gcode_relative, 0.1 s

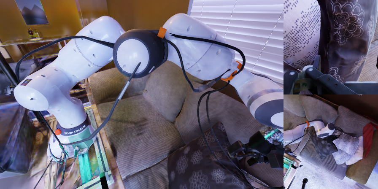R 544 -453 376, -18 12 -98, -80 55 22, 88. Camera 91 -479 878, 39 72 -58, 88 -47 0

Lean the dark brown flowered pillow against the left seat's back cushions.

G91 G1 X2.4 Y-2.2 Z-11.1
